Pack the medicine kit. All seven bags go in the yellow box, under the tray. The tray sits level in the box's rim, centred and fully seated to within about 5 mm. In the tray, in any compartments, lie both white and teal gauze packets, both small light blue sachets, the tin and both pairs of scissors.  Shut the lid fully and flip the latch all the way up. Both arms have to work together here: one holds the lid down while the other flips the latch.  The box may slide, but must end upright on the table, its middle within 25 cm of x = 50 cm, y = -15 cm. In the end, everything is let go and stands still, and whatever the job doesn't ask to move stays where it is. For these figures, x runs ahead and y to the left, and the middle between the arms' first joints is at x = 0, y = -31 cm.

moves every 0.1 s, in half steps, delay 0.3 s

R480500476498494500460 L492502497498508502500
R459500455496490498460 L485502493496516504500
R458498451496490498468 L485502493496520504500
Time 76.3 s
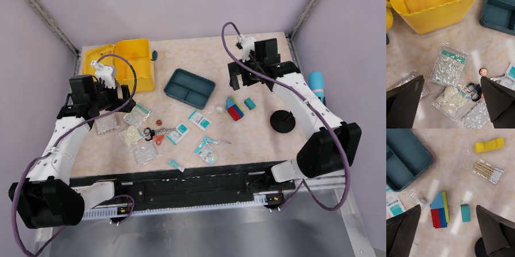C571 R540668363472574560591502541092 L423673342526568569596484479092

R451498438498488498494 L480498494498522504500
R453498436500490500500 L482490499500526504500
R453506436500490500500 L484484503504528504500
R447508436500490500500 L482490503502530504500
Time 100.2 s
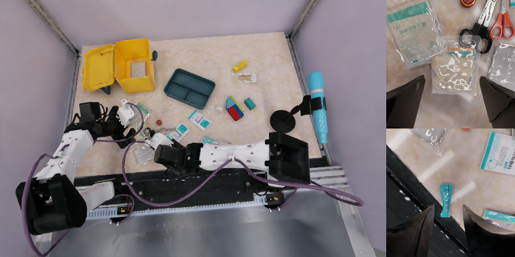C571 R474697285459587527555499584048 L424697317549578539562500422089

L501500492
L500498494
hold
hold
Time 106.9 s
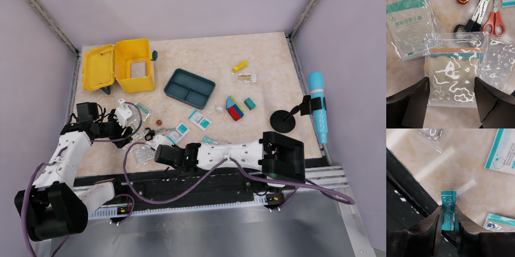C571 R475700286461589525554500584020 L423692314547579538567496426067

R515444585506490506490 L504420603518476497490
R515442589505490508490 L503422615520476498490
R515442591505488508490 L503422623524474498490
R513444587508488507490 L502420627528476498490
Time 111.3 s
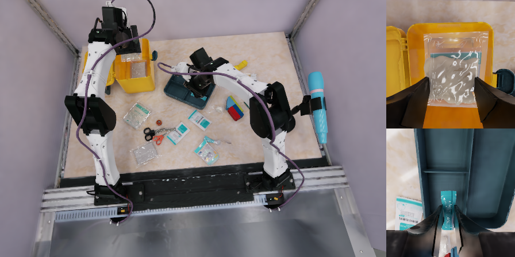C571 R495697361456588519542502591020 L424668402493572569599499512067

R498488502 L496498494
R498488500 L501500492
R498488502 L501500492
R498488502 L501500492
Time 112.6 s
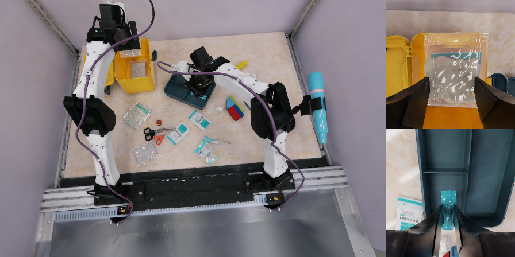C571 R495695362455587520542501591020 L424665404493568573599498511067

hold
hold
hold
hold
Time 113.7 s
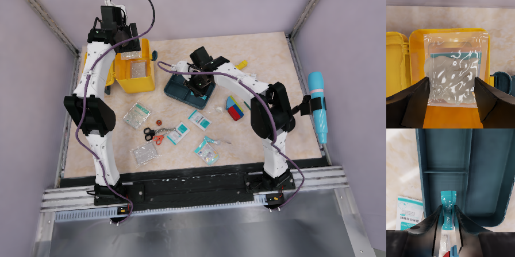C571 R495695362455587520542501591020 L424669403493571570599498511067

R508524495 L497612516490498501490
R504526498 L497624514488498501490
R504526498 L497620512488498501490
R504530500 L495618508490498501490
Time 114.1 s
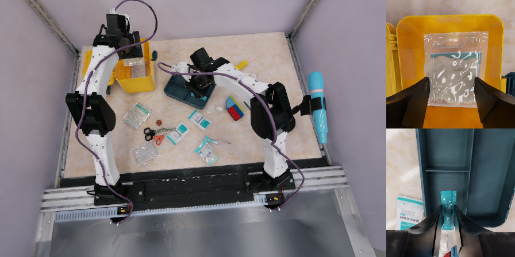C571 R495696361456588519542502591020 L424678402493574566599499512067

R504534500 L495608508494498500490
R504536500502504498514 L495582510498498500514
R504536500502504498511 L497560512500498500511
R504532498502504498510 L495542512502498500510
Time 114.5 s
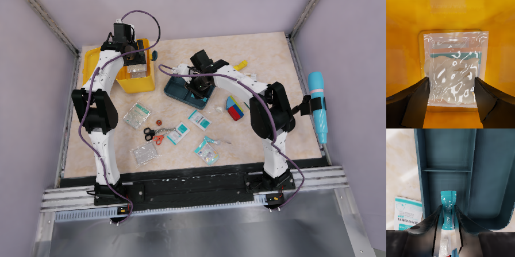C571 R495699360456588519542501591020 L424691402492578562599501512067

R506528500 L495538510
R506524500 L496510506502498500500
R506520500 L496478504504498500500
R506522498 L496450502508498501500
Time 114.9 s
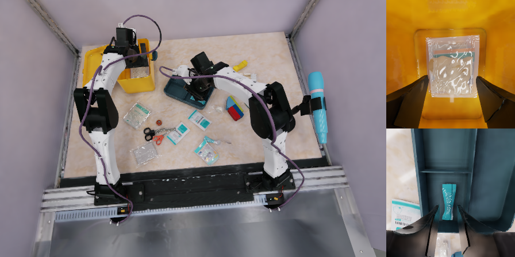C571 R495701361455587520542501591031 L424695403492578562599500512077

R508518497 L496420502512498499500
R508510497 L496392502516498499500
R504500498 L496368504518498499500
R502472500 L496336506524498500500
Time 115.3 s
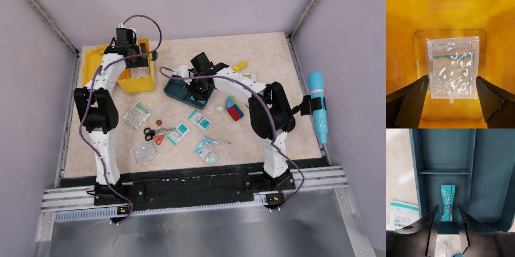C571 R495701361455587521543500590031 L424695403492577563599500512077

R502446500 L496320506526498500500
R507428492 L497324492522504500516
R509414485500504500500 L495332482520512500516
R516422471500506500500 L496390448508520501511
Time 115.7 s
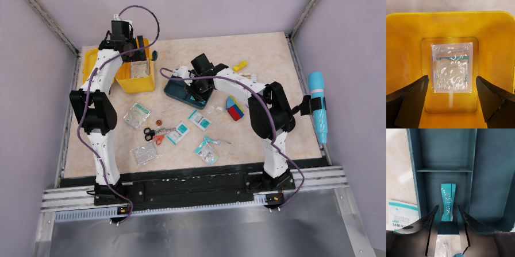C571 R496702360457588521543500590031 L424682405493573568599499512077

R519436465500508500500 L494442419496528502500
R517452465498508500500 L491480405488530503500
R522480452496508498500 L493498407490532505500
R525500442492508495500 L497506411494534506500
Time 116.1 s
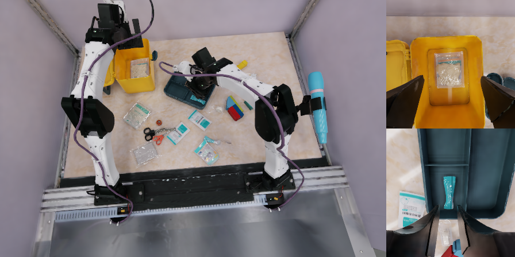C571 R497692359456587523545499589031 L425662403497566575600496507092

R525508436492508495500 L499508412496536504500
R518502443496508498500 L500496418502536502500
R516496449502510500500 L498488422506536502500
R514494453504510500500 L500488424508536503500
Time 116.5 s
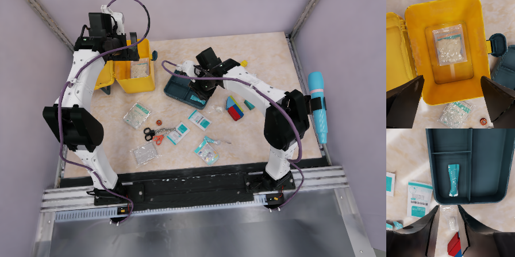C571 R501687353457587523548500588031 L424664386506574567600497494092

R512496455504510502540 L502494422506538504500
R509498459504510502540 L502500422504538504500
R509502459502510502540 L502508420502538504500
R495506463502512500517 L504516418502538504500
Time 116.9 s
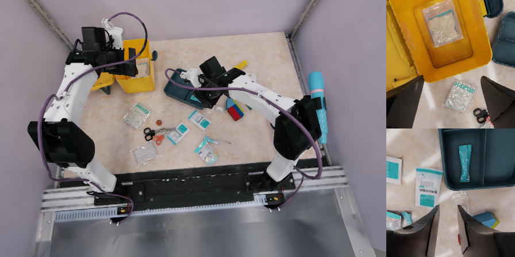C571 R505687345459588524552501585036 L424665372516575564598497479092

R479508466502512500512 L507524416500540504500
R468510471502512500500 L508528418500538504500
R472522476500512500500 L510540427500536504500
R479528482502514500500 L511554431500534504500
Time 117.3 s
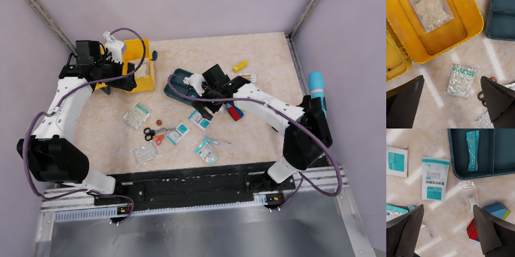C571 R507687338460588526556500583084 L424667359525577559593497464092

R483532489502514500500 L511560437500532502500
R487542493502512500500 L507570460502526502500
R488546499502510500500 L503572482506518500500
R490550501502510500500 L502572496508514501500
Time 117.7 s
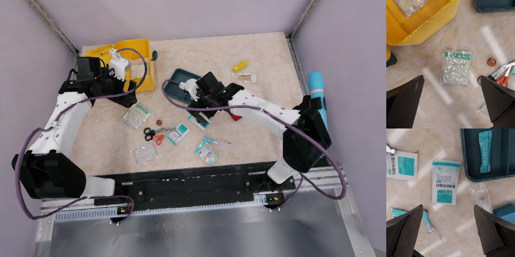C571 R503690334461588528559501581085 L426674346532579553587498451092

R492546501500508500500 L502554504508510499500
R492538501 L501544510508508499500
R492530501 L501540514508506499500
R494524500 L499546510504504498500
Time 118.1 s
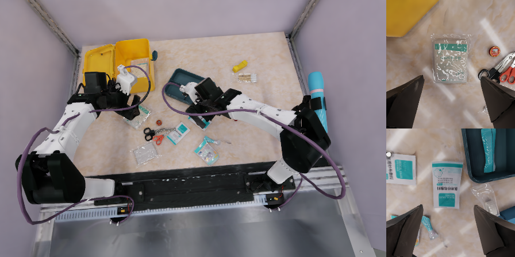C571 R502694333461587531563501578085 L426685340535580549583498445092

R496524498 L500548504
R498524496498500494500 L500542504
R498524496496500494500 L500536502
R500522494496500494500 L500536502
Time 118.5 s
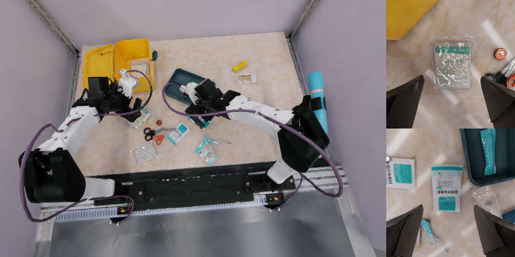C571 R501695334461586532564501577085 L426690341535579551583500444092

R500514496 L500536498
R500504498 L500536498
L500534496
L500528498
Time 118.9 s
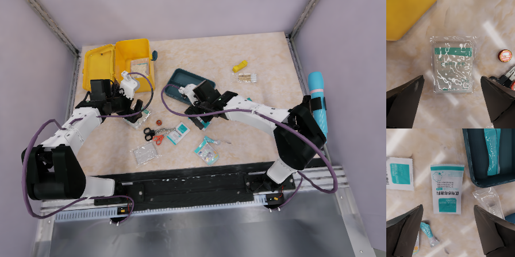C571 R501698333463588531564500577085 L426693342535578552583500444092

L500522496
L500520496
L500520494
L500520494496504498500
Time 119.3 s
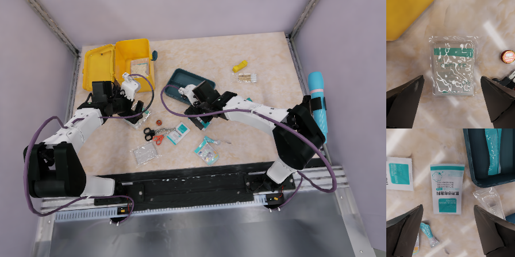C571 R501698333463588531564500577085 L426695342535578552583500444092

L500518494
L500510496
hold
hold
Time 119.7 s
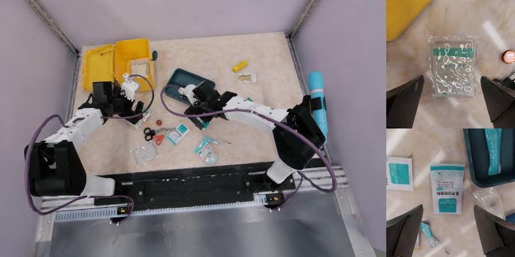C571 R501698333463588531564500577085 L426697342536578551582500443092

hold
hold
hold
R498514500 L500514500
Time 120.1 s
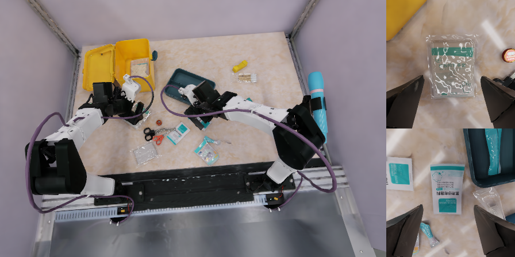C571 R501698333463588531564500577085 L426698341537578550582499442092

R494526500 L502528500
R494534500 L502534500
R494536500 L502534500
R496530504 L502524506
R496522506 L501516508
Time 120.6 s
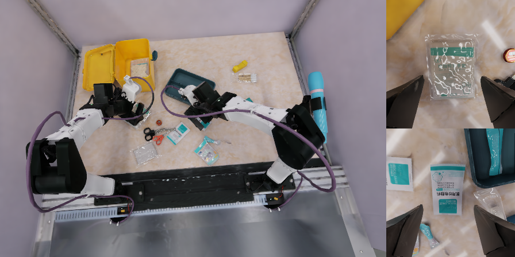C571 R501700333463588530564500577085 L426700341537578550582499442092

R495518508 L501514508
R496518506 L502514506
R496520506 L502516504
R498520504 L502516504
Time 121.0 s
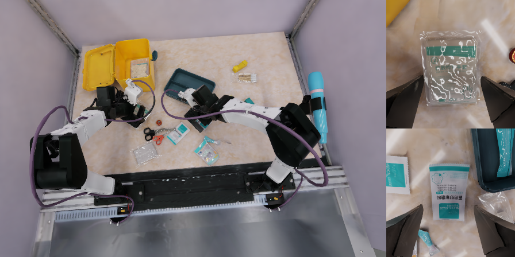C571 R501704332464588530564500577085 L427704341537579550581498442092

R498516504 L502512502
R498508504 L502506502
R500506504 L502506498
R500506502 L502506496
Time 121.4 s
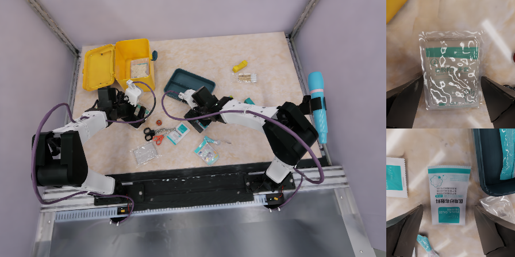C571 R500707333463588530564500577085 L427706341537578551581499442092

R500508502 L502506496
R502506500 L502506496
R502506500 L502506496
R502506498 L502506496
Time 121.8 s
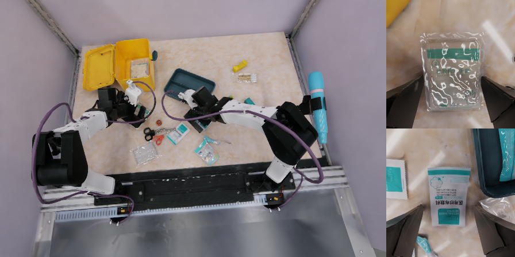C571 R500707333463588531564500577085 L427706342537578551581500442092

R504506498 L500506496
R504506498 L500506496
R504506496 L500506496
R504506496 L500506496
R504506496 L500506496
R504506496498500500460 L498506496498500500460
R504506496498500500460 L498506496498500500460
R504504496498500498460 L498506494496500500460
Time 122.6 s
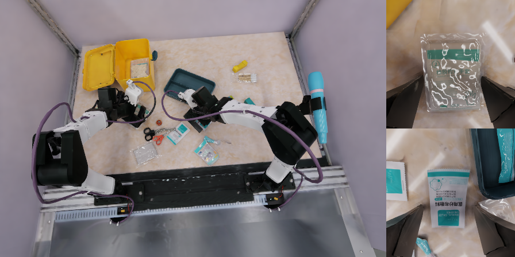C571 R500707333462587531564500577085 L427706342537577552581500442092

R506500494498500498460 L499506492496500502460
R506500494498500498460 L499506492496500502460
R506500494498500498460 L499506492496500502460
R507500492 L499506492
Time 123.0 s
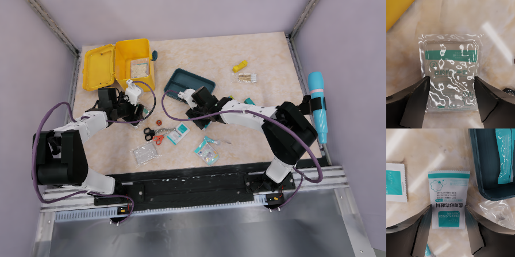C571 R499707334462587532564500577055 L427706342538577552581500442069

R507500492 L499506492
R507500492 L499506492
R507500492 L497506492
R507500492 L497506492
R507500492 L497506492
R507500492 L499506492
R507500492 L499506492
R507478492 L499476492
R507454492 L497444492
R508434503 L497404492498492500490
R507414515498498500490 L498364498502484498490
R499404536502496502490 L499340514512480497490
R494400552508492507490 L498336524516478497490
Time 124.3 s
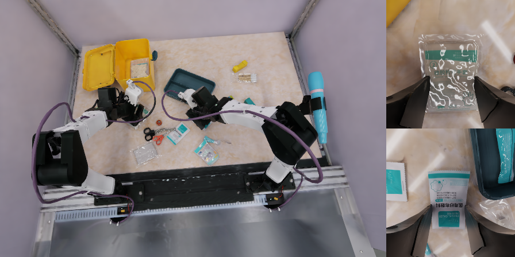C571 R500707333463588531564500577054 L427706341537579549582498442069

R498410556508490507490 L501360518514480497490
R503428560506488506490 L501376518510478497490
R501442568506484504490 L500376526510474497490
R496452572506484504490 L499374534512474497490
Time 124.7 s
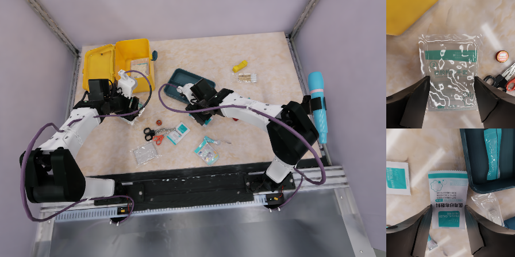C571 R500699336465589529564500577054 L426689341533578553586498449069

R496458576506482504490 L498378556518472497490
R496454576506480506490 L496394572518470495490
R496452574508480507490 L496412576516472495490
R496448576508480507490 L495434588514472497490
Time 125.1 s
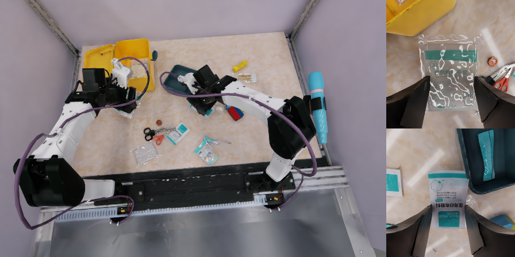C571 R502694345464589527561501579054 L426677344528578556591497459069

R496450574508480507490 L495444594514472497490
R496452572508480507490 L495446596516474497490
R498452572508482507490 L496446604520474498490
R500452572506480506490 L494444608522474498490
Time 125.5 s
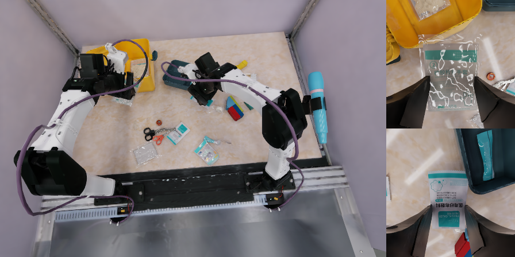C571 R502692355463589525557501582054 L425671354521577561596497471069

R501450570506482506490 L496438608524476498490
R499460560506482506490 L497436614528474498490
R502472546506484506490 L495434616528474500490
R501478536504484506490 L497432614528476500490
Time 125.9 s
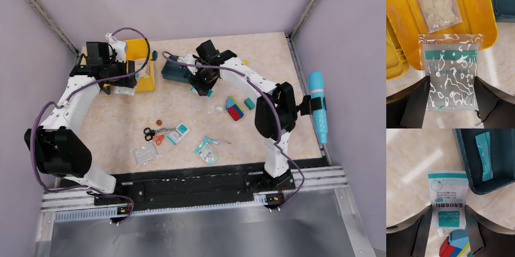C571 R502690366461589523552501585054 L424673367514578561598496482069

R499484534506486506490 L497430618528476500490
R497486534508488507490 L493434610528474500490
R498484530510490507490 L494436600524476500490
R496476528509492509490 L495440570520480500490
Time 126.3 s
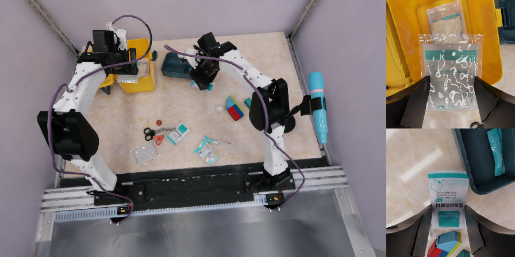C571 R503691372460590520548502588054 L424673381507576565600497493069

R494474526511492509490 L497440560518484499490
R492472525511494511490 L496438550518486499490
R492474525511494511490 L498436552520486500490
R492476525511496511490 L498440546518488499490
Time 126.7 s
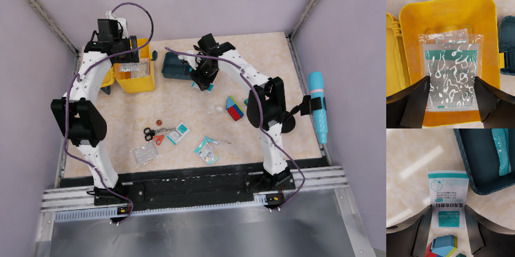C571 R503695373461590517546503589054 L423673394500573569600498502069

R492480523511496511490 L501442538516490499490
R492482523511496509490 L501440534516492499490
R494484520509496509490 L502440532516492501490
R494482522509496509490 L502440530518492501490
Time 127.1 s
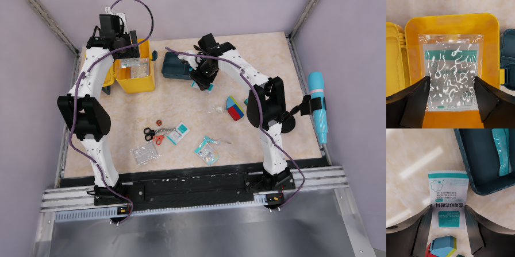C571 R503695374460590518545503589054 L423673400496572570600498508069

R494484520509496509490 L502440530518492501490
R494484520509496509490 L500442526516492501490
R494482520509496509490 L500438524516494499490
R494478520509496509490 L501438518516496499490
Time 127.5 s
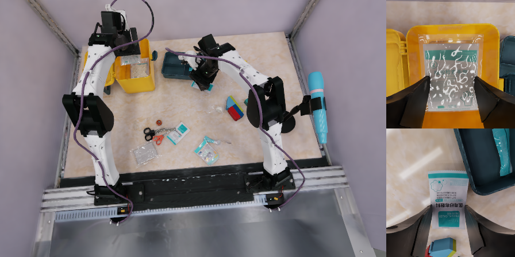C571 R503696374460590518545502589054 L423673403494571570599498510069

R494476520509496509490 L501440512516496499490
R494476520509496509490 L501438512516498501490
R495478518508496507490 L501438514518498501490
R495478516508496507490 L501438514518498501490
